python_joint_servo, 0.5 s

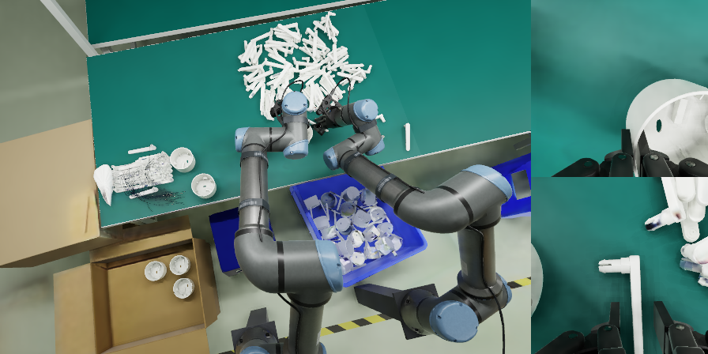R joints -72 -138 -82 -23 104 -27, 801 -116 21, 34 36 -87, 74 -67 0, 28. L joints -101 -133 -67 -68 87 -34, 723 12 93, 2 -6 -100, 37 -93 6, 5. Camera 287 215 1231, 26 -6 -96, -21 -98 0
right.servo_j([-1.250, -2.408, -1.432, -0.408, 1.821, -0.471])
right.gripper.move(0.028)
left.servo_j([-1.760, -2.319, -1.164, -1.195, 1.519, -0.586])
left.gripper.move(0.005)

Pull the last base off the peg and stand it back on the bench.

right.servo_j([-1.282, -2.338, -1.346, -0.570, 1.839, -0.498])
right.gripper.move(0.067)
left.servo_j([-1.786, -2.308, -1.206, -1.218, 1.506, 0.306])
left.gripper.move(0.000)
